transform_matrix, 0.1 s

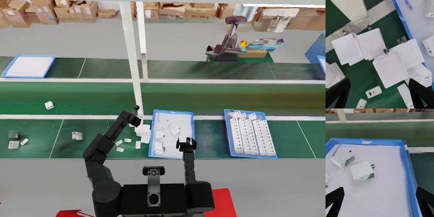R 447 -223 116, 94 0 -33, 0 -100 -2, 99. L 572 156 171, 28 -21 -94, -54 -84 3, 81. Camera -116 -16 1338, 57 -3 -82, -2 -100 2
right matrix: 0.328 -0.003 0.945 0.447 -0.020 -1.000 0.004 -0.223 0.944 -0.021 -0.328 0.116; gripper: 0.099
left matrix: 0.797 -0.535 0.280 0.572 -0.493 -0.844 -0.209 0.156 0.348 0.029 -0.937 0.171; gripper: 0.081

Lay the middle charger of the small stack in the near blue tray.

right matrix: 0.328 -0.003 0.945 0.448 -0.021 -1.000 0.004 -0.221 0.944 -0.021 -0.328 0.117
left matrix: 0.865 -0.396 0.307 0.583 -0.371 -0.918 -0.140 0.197 0.337 0.007 -0.941 0.173; gripper: 0.083
